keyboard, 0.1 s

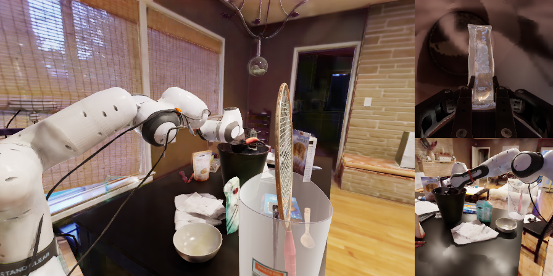R 195 370 1041, 26 92 28, 16 -32 93, 26. Camera 531, 0 20 98, 100 -2 0

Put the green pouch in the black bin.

> d1 f5 w1 x26
